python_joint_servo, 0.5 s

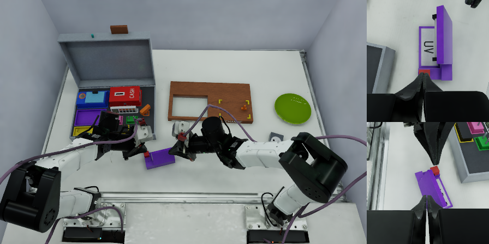R joints 49 90 34 32 -34 -14, 194 49 128, 7 94 -34, 100 -7 1, 0. L joints -15 71 27 -13 43 46, 221 149 81, 22 -76 -62, -96 -27 0, 0. Camera -166 6 976, 49 0 -87, 1 -100 0
right.servo_j([0.851, 1.562, 0.593, 0.557, -0.593, -0.252])
right.gripper.move(0.000)
left.servo_j([-0.254, 1.244, 0.477, -0.221, 0.750, 0.805])
left.gripper.move(0.000)

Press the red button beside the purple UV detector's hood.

right.servo_j([0.853, 1.654, 0.551, 0.681, -0.587, -0.252])
left.servo_j([-0.251, 1.335, 0.410, -0.067, 0.747, 0.805])
